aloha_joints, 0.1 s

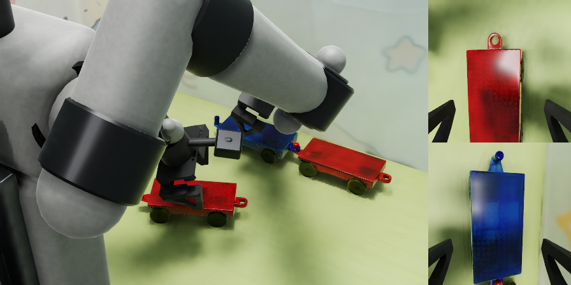R joints -48 13 -59 -66 -9 27 -44, 574 6 95, 28 32 -91, 95 1 30, 89. L joints -14 32 -60 -132 1 83 -3, 343 -6 92, 39 -19 -90, -87 -41 -29, 89. Camera -364 -460 792, 69 42 -59, 52 -86 0
[-0.241, 0.554, -1.055, -2.305, 0.010, 1.450, -0.051, 0.99, -0.836, 0.222, -1.023, -1.150, -0.151, 0.466, -0.760, 0.99]

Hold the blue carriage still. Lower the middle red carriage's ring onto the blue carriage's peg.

[-0.246, 0.556, -1.054, -2.306, 0.009, 1.456, -0.050, 1.00, -0.840, 0.218, -1.031, -1.148, -0.156, 0.480, -0.758, 1.00]
